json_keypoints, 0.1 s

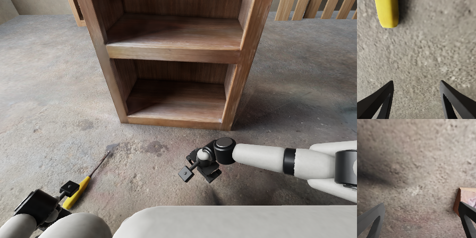R 415 -38 102, 0 1 -100, 78 62 0, 89. L 233 463 108, 8 21 -98, -33 -92 -22, 55. Base. Camera 64 58 770, 70 0 -71, 0 -100 0
{"right": {"points": [414.7, -38.3, 222.4, 372.1, -71.6, 102.2, 457.5, -3.7, 102.7]}, "left": {"points": [223.7, 437.8, 225.4, 220.6, 428.4, 100.1, 245.7, 497.0, 116.7]}, "base": [0.0, 0.0, 0.000]}

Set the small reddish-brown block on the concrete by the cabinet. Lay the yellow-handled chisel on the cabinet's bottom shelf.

{"right": {"points": [414.5, -38.3, 222.5, 371.9, -71.4, 102.2, 457.5, -3.7, 102.8]}, "left": {"points": [223.8, 437.8, 225.4, 220.4, 427.6, 99.9, 245.9, 497.7, 116.8]}, "base": [9.7, 0.8, -0.002]}
